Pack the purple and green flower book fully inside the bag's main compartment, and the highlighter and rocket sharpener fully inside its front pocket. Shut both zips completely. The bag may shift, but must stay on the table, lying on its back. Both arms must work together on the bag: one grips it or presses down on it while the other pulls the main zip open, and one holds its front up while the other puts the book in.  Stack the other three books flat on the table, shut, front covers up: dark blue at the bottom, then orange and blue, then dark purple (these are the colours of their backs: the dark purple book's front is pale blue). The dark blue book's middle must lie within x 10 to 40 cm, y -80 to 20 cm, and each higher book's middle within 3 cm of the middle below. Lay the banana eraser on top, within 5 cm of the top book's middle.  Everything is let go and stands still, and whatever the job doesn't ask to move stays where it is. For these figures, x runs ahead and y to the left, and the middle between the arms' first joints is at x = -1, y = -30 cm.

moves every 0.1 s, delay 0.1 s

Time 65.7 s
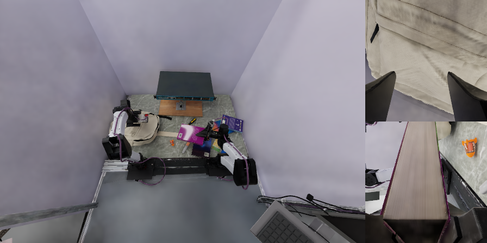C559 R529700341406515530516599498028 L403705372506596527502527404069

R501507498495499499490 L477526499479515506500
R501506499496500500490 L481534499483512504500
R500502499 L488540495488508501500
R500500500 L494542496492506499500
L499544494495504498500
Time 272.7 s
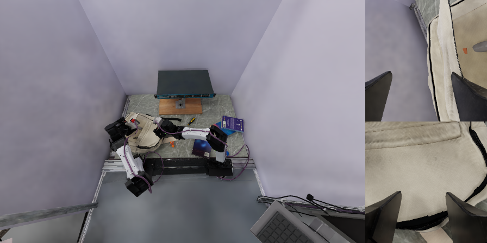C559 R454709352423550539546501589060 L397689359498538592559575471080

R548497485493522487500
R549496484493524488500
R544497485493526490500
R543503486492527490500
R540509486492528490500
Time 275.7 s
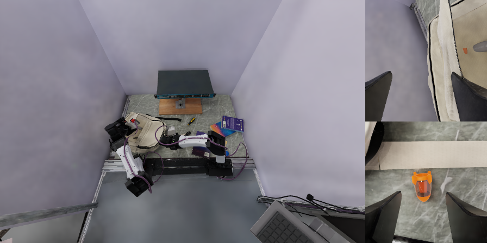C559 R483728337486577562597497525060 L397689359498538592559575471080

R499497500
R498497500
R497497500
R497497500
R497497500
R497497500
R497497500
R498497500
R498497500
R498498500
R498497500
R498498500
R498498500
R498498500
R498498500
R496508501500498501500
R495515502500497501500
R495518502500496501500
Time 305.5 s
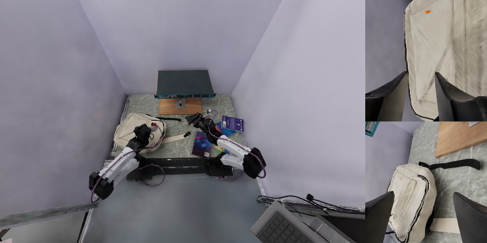C559 R517687371449519584556581516080 L417702353468543584550583476036

R531485514498514515500 L501497493499497480500
R532482515498514516500 L503497492498497478500
R527484512499512514500 L500496493499496481500
R532482514499514515500 L500495492500496479500
R533481514499514517500 L501498491499496477500
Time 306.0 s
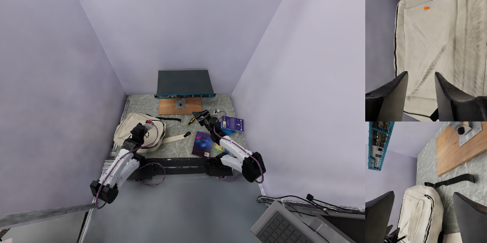C559 R529684377462516591544590503080 L416700352474550583568571479036

R527483511500512514500 L501499491499496480500
R531482516500514515500 L501497490500496479500
R529479519500514516500 L502499489500496478500
R526480517501512514500 L501499490500496480500
R526477526502514515500 L499499489500495480500
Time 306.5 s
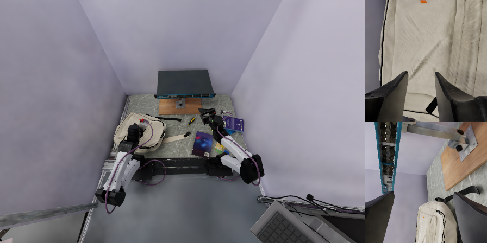C559 R540682383474515595529595493080 L413700348479555581583554485036

R522473532504514516500 L502501489499496480500
R520469535506514515500 L500500489500495481500
R521466539508515515500 L500500488500494481500
R519464539510514515500 L502500489500496482500
R518463539511514514500 L502500490500496483500
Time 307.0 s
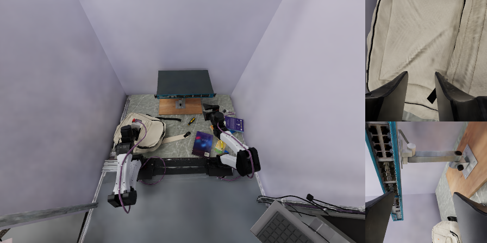C559 R547682394487517598514598485080 L410701344481559579593538495036

R516465533511512512500 L503500491501497485500
R511466521510509509500 L503500490501497483500
R508468511509506506500 L502500489501496482500
R506470506508505504500 L501500489501495482500
R505474504508504503500 L506499494501500486500
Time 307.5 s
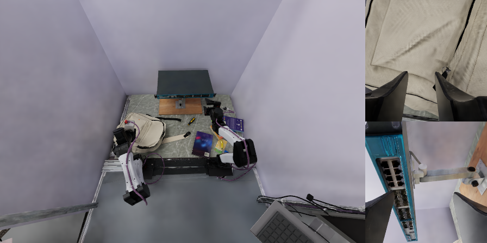C559 R550679403495513599504599487080 L405703339481562576598521507036

R505475504507503502500 L509500496501502488500
R504476504507503502500 L508500497500502489500
R503479503506502502500 L505499495500500489500
R503486502504502501500 L503499495500500489500
R501494500 L502499495501500489500
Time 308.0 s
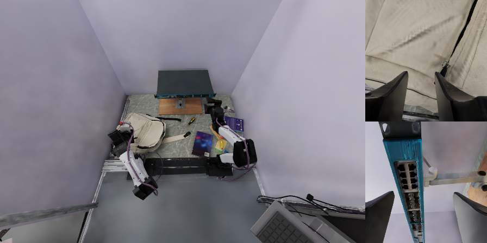C559 R551674404497508600501600492080 L404704337485564576599509513036

R501498499 L504499496501501491500
L507497499501503493500
L510495501501505496500
L509495502501505497500
L508496501501504497500
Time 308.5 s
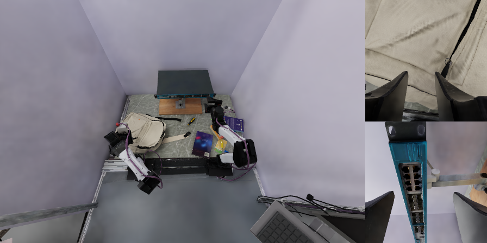C559 R552673404499507600501600493080 L403705335487565575599502516036

L507496501501503497500
L506496501501503498500
L503498500
hold
hold
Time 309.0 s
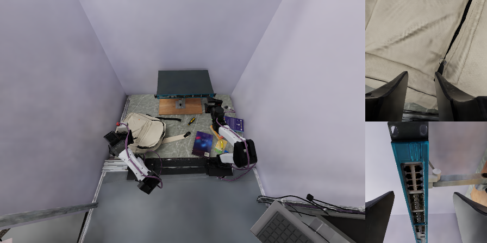C559 R552672404499506600501600494080 L405704336491564576599500512036

R499503500
R499503500
R499502500
R500502500
hold
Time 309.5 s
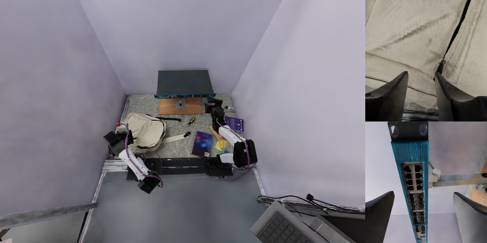C559 R552672404499507600501600493080 L405704336491564576599499512036

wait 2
R499497508501499500500 L502495497499503500500
R498493515502498500500 L504490493498507500500
R498490522503498500500 L508492492496514500500
R498494526502498500500 L512499492495521500500
R498500525 L518507492493526499500
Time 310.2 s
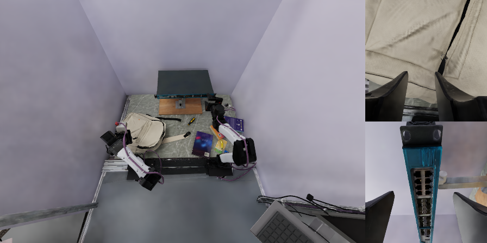C559 R552669408498504600500600496080 L404701334494565575600501507036

R497500524 L520509492493528499500
R498500523 L520510497494525499500
R498501524 L519512502496521499500
R498502523 L516514506498515499500
R498503521 L514514508499509499500
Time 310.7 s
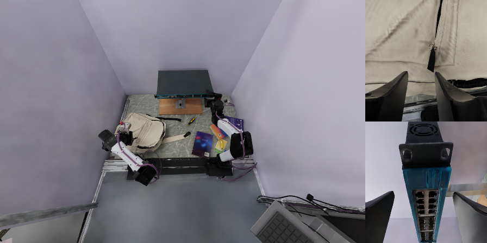C559 R551668416497505600500600495080 L408704333513572569598500481036

R498503517 L509516508500504499500
R499502512 L506515505
R500502508 L504514504
R500502505 L503513504498498499500
R500503505 L504516504498498498500
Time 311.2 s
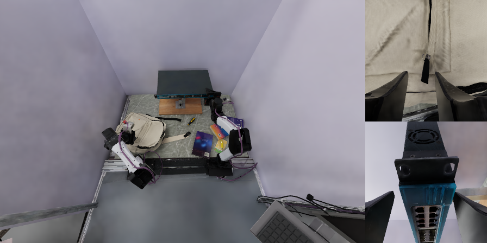C559 R551668420497505600500600495080 L411706337518571569596502473036

R500503505 L503517504497497498500
R500503505 L502517503497497498500
R500503504501500499460 L502514502497497499500
R500502502501500499460 L501512500497497499500
R500499501501500499462 L501512498497497499500
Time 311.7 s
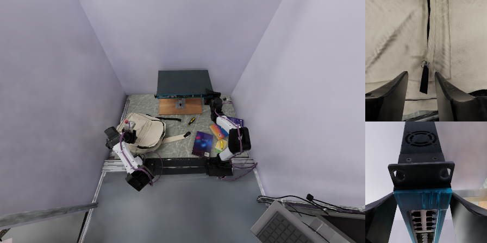C559 R551669421497504600500600496056 L412708339518570569596502473036

R500499500501500499487 L501511497497497498500
R500499500501500499487 L502512496497498498500
R500499500501500499487 L502511496497498498500
L502509497497498499464
L501505498499499500464
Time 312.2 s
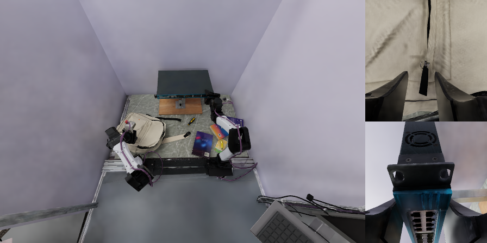C559 R551669421497504600500600496044 L412710339518571568597500474029

L501502500500499500478
L499500500500500500495
L500500500500500500495
L499500500500500500495
hold
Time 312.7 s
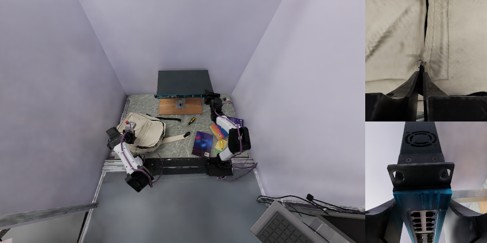C559 R551669421497504600500600496044 L412711338518572567597499475006

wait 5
R500499498 L503500513
R500499495 L505501525
R501499493501501499490 L506502536
R501500491 L507502541
R501500489501502499490 L508500543503496498495
R501500486 L509497544504496498495
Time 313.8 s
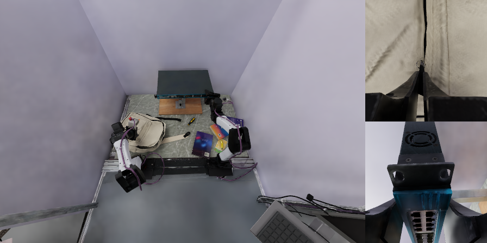C559 R551669421497504600500600496044 L414713346519575564596500472006

R502500484501503499490 L510495546505496498495
R503500483500504499490 L511492547505496498495
R503500481500504499490 L512489549506497498495
R504500479499504499490 L512488550507497498495
R504500478499504499490 L513489549507497498495
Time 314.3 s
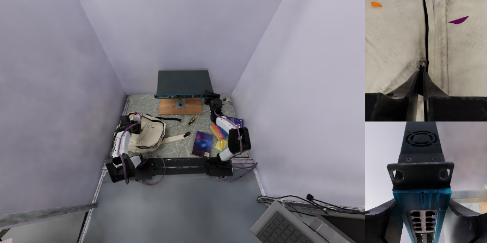C559 R551669420498502600500600498043 L418717360518577561596499473006

R504500478499504499490 L513491549507498498495
R504500481499504499490 L510489538507498498495
R504500481499504499490 L509488535508498498495
R505500480499504499490 L508487533508499498495
R505500481499504499490 L507487529507499498495
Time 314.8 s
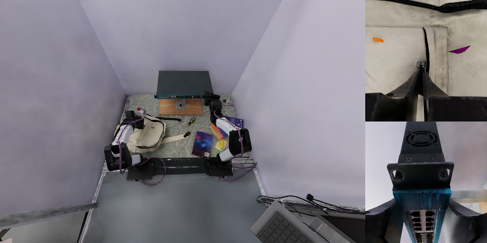C559 R551669418500502600500600498043 L421719371517577562597499475006

R505500482499504499490 L507488529506499498495
R505500485499503499490 L506488527506499499495
R505500486499503499490 L505488527506499499495
R505500486499503499490 L504487524507500500495
R505500486499503499490 L504486523507499500495
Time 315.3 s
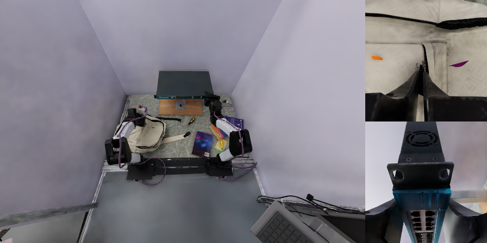C559 R551669417500502600500600498043 L422721377518577561597497475006

R505500486499503499490 L503485523507499500495
R505500486499503499490 L503486525507499500495
R505500486499503499490 L503487525507499500495
R505500486499503499490 L503487526508499500495
R505500486499503499490 L502485524508499500495
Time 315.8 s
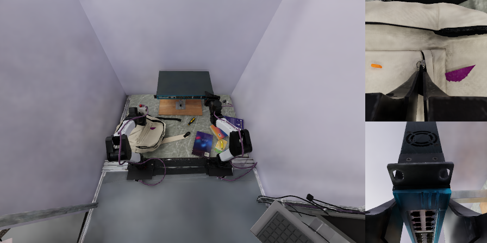C559 R551669417500502600500600498043 L423722379518577561597497475006

R505500486499503499490 L501484522508499500495
R505500486499503499490 L500483520508499500495
R505500486499503499490 L500483519508499501495
R505500486499503499490 L500483519508499501495
R505500486499503499490 L500483519508499501495
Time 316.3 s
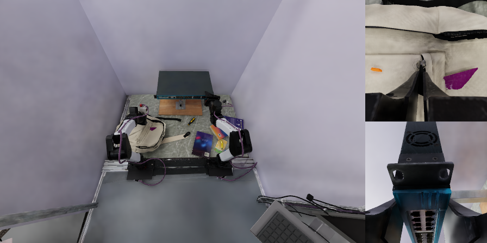C559 R551669417500502600500600498043 L424722380519577561597496475006

R505500486499503499490 L500484517508499501495
R505500486499503499490 L498488514507499501495
R505500486499503499490 L498491511506499501495
R505500486499503499490 L498493508504500501495
R505500486499503499490 L499495505
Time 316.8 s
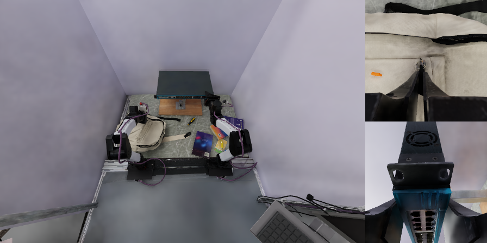C559 R551669417500502600500600498043 L424719384518574565597498475006

R505500486499503499490 L499497502
R505500486499503499490
R505500486499503499490
R505500486499503499490 L500501498
R505500486499503499490 L500501498
R505500486499503499490 L500501498
R505500486499503499490 L500501498
R505500486499503499490 L500501498
R505500486499503499490 L500501498
R505500486499503499490
R505500486499503499490
R505500486499503499490 L500501498
R505500486499503499490 L500501498
R505500486499503499490 L501501498
R505500486499503499490 L501501498
R506500483499503499490 L501501498
R507500481499504499490
R508500479499505499490
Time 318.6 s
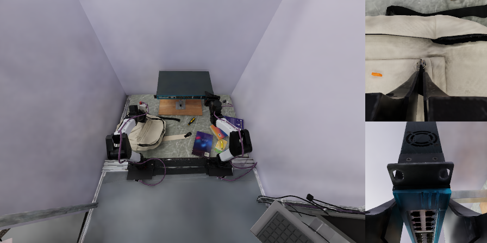C559 R551669417500502600500600498043 L424718385518573566597499475006

R509500478499505499490
R510500478499506499490
R511500479499506499490
R510500481499506499490
R510500484499505499490
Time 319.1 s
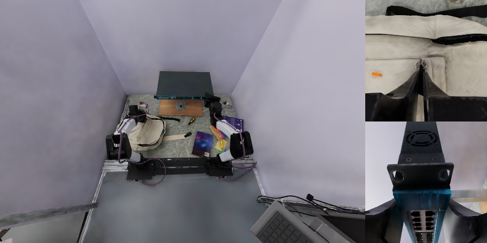C559 R551669414502502600500600498043 L424718385518573566597499475006

R510500486499505499490
R510499486499505499490
R510500486499505499490
R510500486499505499490
R510500486499505499490
R510500486499505499490
R510500486499505499490
R510500486499505499490
R510500486499505499490
R510500486499505499490
R507500490499504499490 L499501497500500499525
R505499493499503499490 L499501496500500499525
R503499496500502500490 L499501496500500499522
R501499500500501500490 L501502496
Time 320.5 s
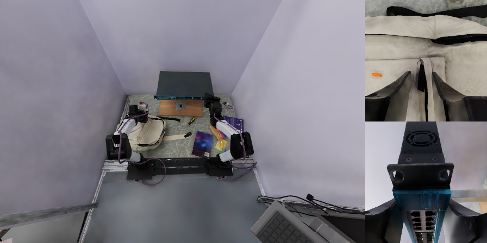C559 R551669413502502600500600498043 L424717385518573567597499475029

R501499500500501500533 L501503496
R500499499500501500533 L501503496
R500499499500501500527 L501503496
L501503496
L501504496
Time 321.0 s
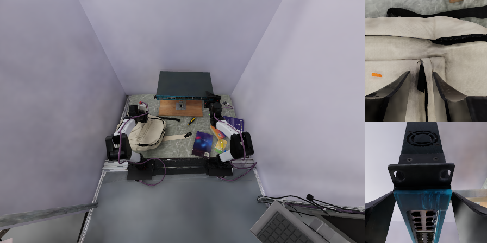C559 R551669413502502600500600498075 L424717386518572567597500475029

L501505496
L500505496
L498491492
L496476487
L496473487
